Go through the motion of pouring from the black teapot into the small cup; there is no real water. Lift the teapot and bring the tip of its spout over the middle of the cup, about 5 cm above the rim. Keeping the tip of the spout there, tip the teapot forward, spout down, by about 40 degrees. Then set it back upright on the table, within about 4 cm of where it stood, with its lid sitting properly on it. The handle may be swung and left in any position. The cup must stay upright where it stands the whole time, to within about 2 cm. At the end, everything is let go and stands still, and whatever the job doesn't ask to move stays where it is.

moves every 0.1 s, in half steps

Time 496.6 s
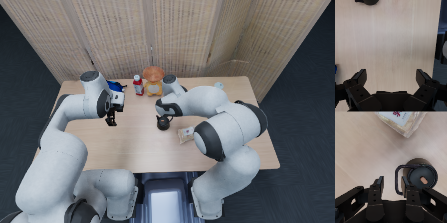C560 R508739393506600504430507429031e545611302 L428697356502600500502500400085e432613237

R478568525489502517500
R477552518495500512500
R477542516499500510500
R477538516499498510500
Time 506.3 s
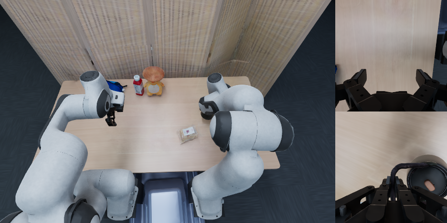C560 R585735401532594512413534463007e559609299 L428697356502600500502500400085e432613237

R535504541507498492493
R533500540507498492493
R529498540505498492493
R525494540505498492493
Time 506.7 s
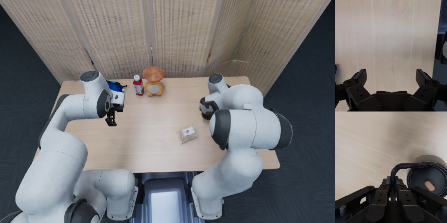C560 R587736402532594512413534464007e559610301 L428697356502600500502500400085e432613237

R523492540507496492493
R523492538507496492493
R521492538507496492493
R520492531504498494493
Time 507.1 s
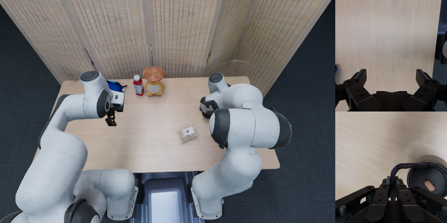C560 R588736404533593514414536464007e559610302 L428697356502600500502500400085e432613237

R514496523
R509500513
R502502504
hold
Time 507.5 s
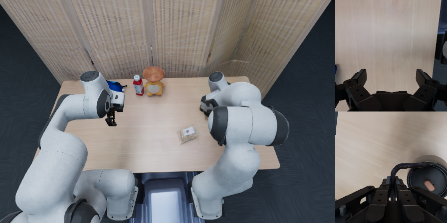C560 R590735407535593515415538464007e558611304 L428697356502600500502500400085e432613237

R496498496
R496496496
R496496496
R496494498496500498493
R494492498490500497493
R490490503478500492493
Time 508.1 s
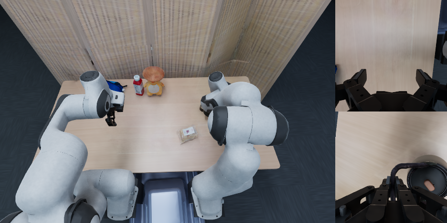C560 R590736407535593515415538464007e558611304 L428697356502600500502500400085e432613237

R485488507469500488493
R479492517459500485493
R474498526453498485493
R472502532449500486493
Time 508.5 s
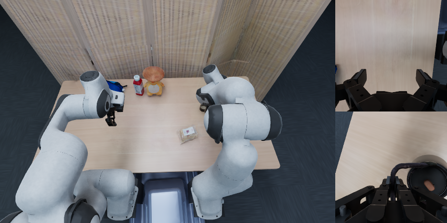C560 R590732408543590501418540458007e556613308 L428697356502600500502500400085e432613237

R474502534447500486493
R476502534447500486493
R476502532451500489493
R474502526458500493493
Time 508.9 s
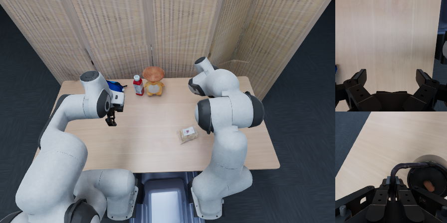C560 R588731413553582480423538449007e550621321 L428697356502600500502500400085e432613237

R475502520462502497493
R475500512464502497493
R473496508464502499493
R474498504472502502493
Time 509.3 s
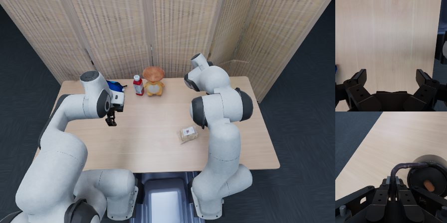C560 R588731417557576469424535445007e547628329 L428697356502600500502500400085e432613237

R472500504474502502493
R472500500474502502493
R472500494476502504493
R472502492481502507493
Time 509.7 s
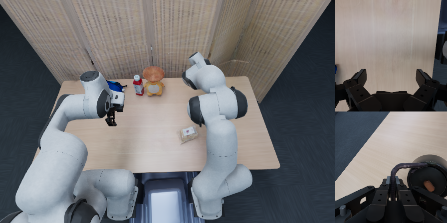C560 R587730419560572465425534443007e546632333 L428697356502600500502500400085e432613237

R473502490485502509493
R475500486485502509493
R475498482485502509493
R475500482485502509493
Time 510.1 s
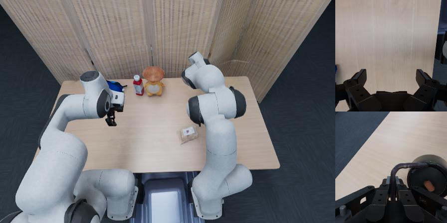C560 R586730419558572462424531443007e545633334 L428697356502600500502500400085e432613237

R479500486489500507493
R487502491494500504493
R494502496
hold
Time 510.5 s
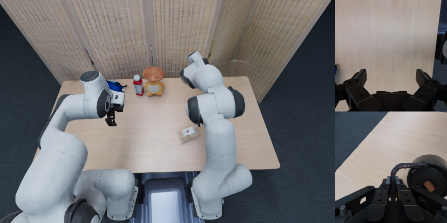C560 R584731417557572460424528442007e545634335 L428697356502600500502500400085e432613237

hold
R504500500
R504498500
R504498500
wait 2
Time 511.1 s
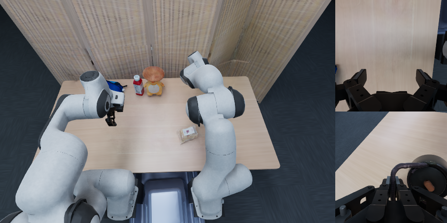C560 R584731417557572460424528442007e545634335 L428697356502600500502500400085e432613237

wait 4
R500502496506500502493
R503502492512500505493
R505502482523500510493
R508502472535500514493
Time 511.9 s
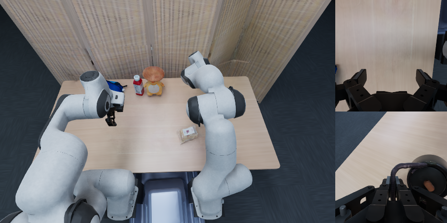C560 R585731419556574463424529443007e545632333 L428697356502600500502500400085e432613237

R509500457545502519493
R508494442551502522493
R505496434554502524493
R501498432554500524493
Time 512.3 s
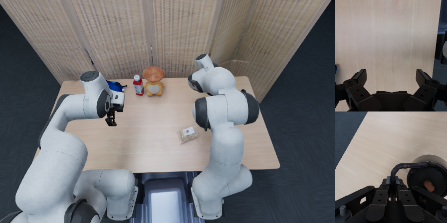C560 R588732416548586481420534451007e550622323 L428697356502600500502500400085e432613237

R477494432552494524493
R454488435551488522493
R424480439545484517493
R402476443539482517493
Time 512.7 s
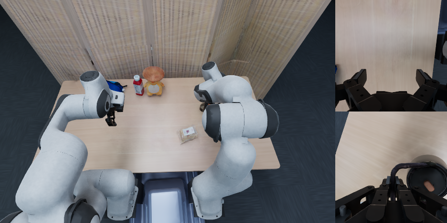C560 R585731410539592502418536455007e555613308 L428697356502600500502500400085e432613237

R391474448535480514493
R385472456527478512493
R384474462521478510493
R384474466516478507493
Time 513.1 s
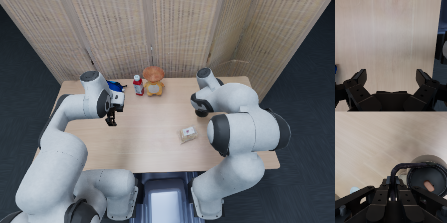C560 R572729406534593514420536451007e556609298 L428697356502600500502500400085e432613237

R412478474514484505493
R413480476512484503493
R411480476510484501493
R402480475510482501493
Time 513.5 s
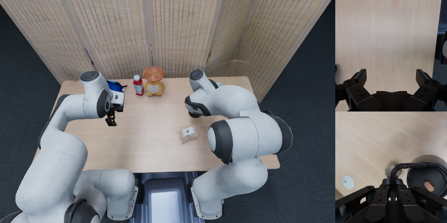C560 R560726404531593518424536446007e556608294 L428697356502600500502500400085e432613237

R417482476510486501493
R416482472508486501493
R414482470508484501493
R406482467508482501493
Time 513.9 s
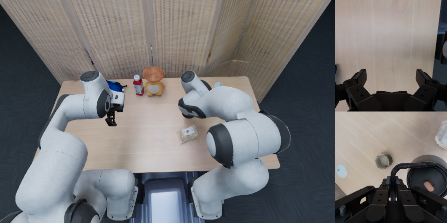C560 R546725403528593522429536439007e554607292 L428697356502600500502500400085e432613237

R424482469506486500493
R420484468506486500493
R416486466506486500493
R406486467506486500493
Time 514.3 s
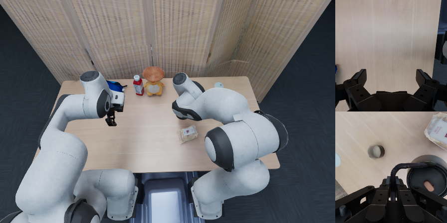C560 R534725401527593524434536434007e553607291 L428697356502600500502500400085e432613237

R422486468506488500493
R420488470506488502493
R416488472506488502493
R408490473506486502493
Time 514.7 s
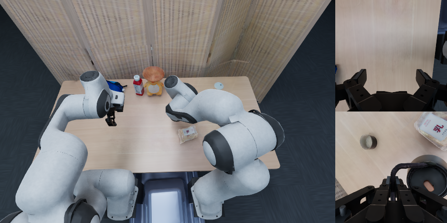C560 R523725398525593526440536429007e551607291 L428697356502600500502500400085e432613237

R421490476506490502493
R417496478506488502493
R413502482504488502493
R403508481504486502493
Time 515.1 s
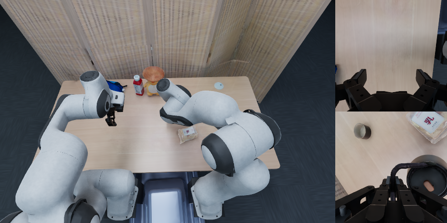C560 R512724396523593529445537425007e549607290 L428697356502600500502500400085e432613237

R419508486504490502493
R415520488504490502493
R410528490504488502493
R403534489504486502493
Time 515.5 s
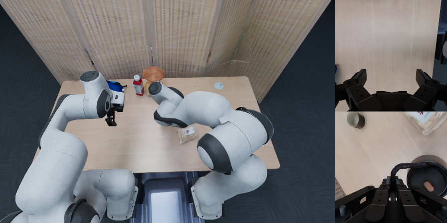C560 R501727393521593530450536421007e546608293 L428697356502600500502500400085e432613237

R418528492504488502493
R420540494506486502493
R422550497508486505493
R422558499508484505493
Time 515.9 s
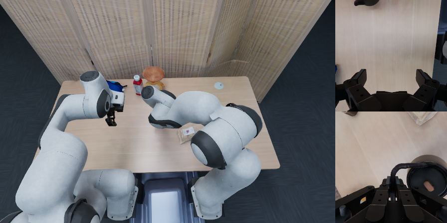C560 R492732392519593530456536418007e541610297 L428697356502600500502500400085e432613237

R428570497508484505493
R438572498506484504493
R452556501506488504493
R462548501506490506493
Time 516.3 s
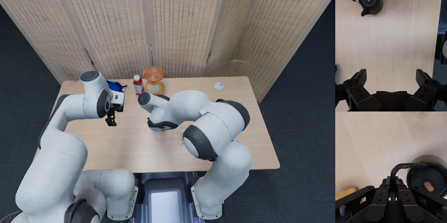C560 R486742391518593531462536415007e536613303 L428697356502600500502500400085e432613237

R468538502508492507493
R472526500508494507493
R476524498506496506493
R480522499506498506493
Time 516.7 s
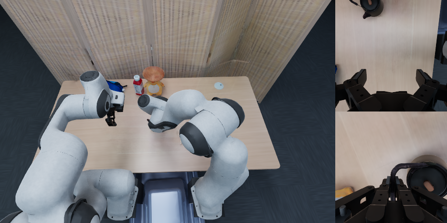C560 R484747392518593532463536414007e534615306 L428697356502600500502500400085e432613237

R480522501508498507493
R480518501508498507493
R480516501505498508493
R480518501505498508493
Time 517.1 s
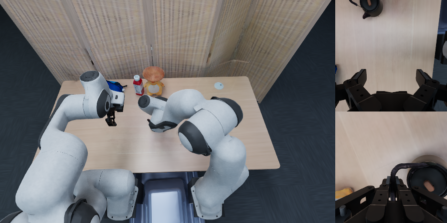C560 R485748393518593532463537415007e533616308 L428697356502600500502500400085e432613237

R482522503506498506493
R484526503506496506493
R484526501504498506493
R482524497504498506493
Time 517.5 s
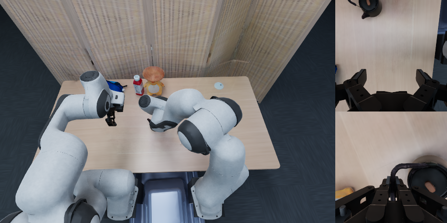C560 R485749394517593533463537415007e533617308 L428697356502600500502500400085e432613237

R482522495504498506493
R480522493504498506493
R480520493504498506493
R481520491504498506493
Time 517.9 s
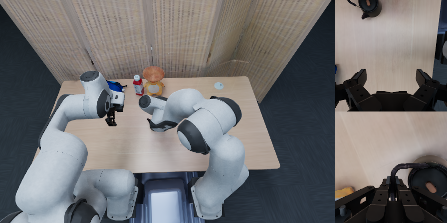C560 R484750394517593534463538415007e533617309 L428697356502600500502500400085e432613237

R483520491502498506493
R489516489
R493512489
R497508490
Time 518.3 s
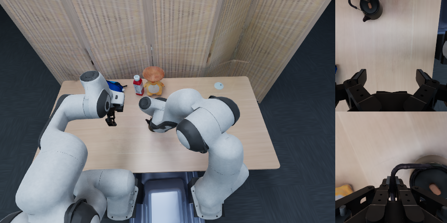C560 R483751394514593535463538415007e532618310 L428697356502600500502500400085e432613237

R501504492
R503502492
R502500494
R504500494
R504500494
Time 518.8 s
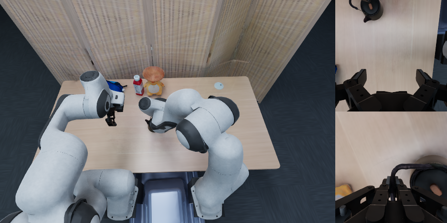C560 R482752394514593535463538415007e532618310 L428697356502600500502500400085e432613237

R504500494500500500540
R504500494500500500540
R504500496500500500540
R502494502500500500540
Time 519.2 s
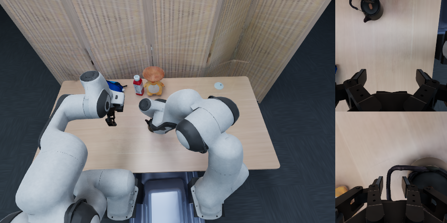C560 R483753392514593534463537415040e532618310 L428697356502600500502500400085e432613237

R501490510502500500540
R499488510502500500538
R499488510502500500525
R501488510502500500512
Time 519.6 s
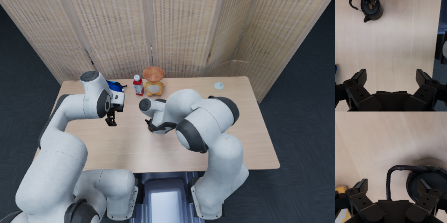C560 R482753392514593534463537415084e532618310 L428697356502600500502500400085e432613237

R501490510
R502492506
R502494502
hold
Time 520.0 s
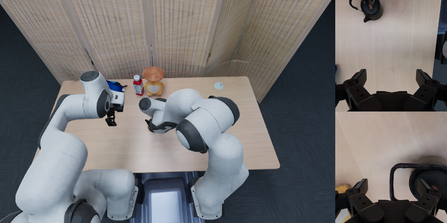C560 R482752393514593535463537415085e532618310 L428697356502600500502500400085e432613237

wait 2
R504500498
R504502498
R504502498
R502490494
R499478490
R497446482
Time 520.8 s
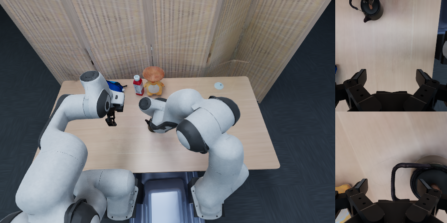C560 R482751394514593535463538415085e532618310 L428697356502600500502500400085e432613237

R494420475
R494400472
R496390468
R500410470
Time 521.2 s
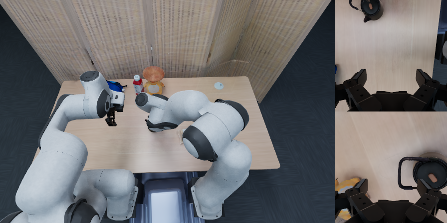C560 R481738393515592537464540415085e536613303 L428697356502600500502500400085e432613237

R504432472494502502500
R504468474494502502500
R504494478492504501500
R501508480492504503500
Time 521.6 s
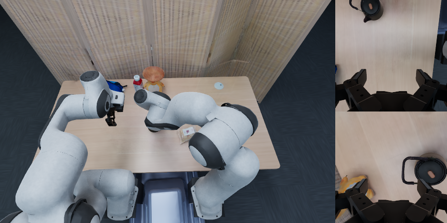C560 R481728392515591538465541416085e540610296 L428697356502600500502500400085e432613237

R499514482492504503500
R497512482492502503500
R495510484494502504500
R495506488494502504500
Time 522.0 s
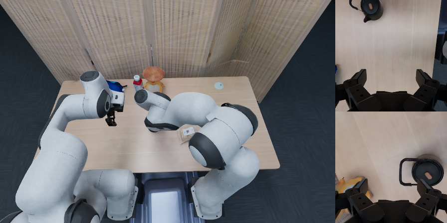C560 R482730390515592536464539415085e540610297 L428697356502600500502500400085e432613237

R497504492
hold
hold
hold
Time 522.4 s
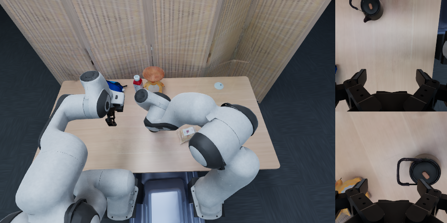C560 R481730390514593534463537415085e540610296 L428697356502600500502500400085e432613237

hold
hold
hold
hold
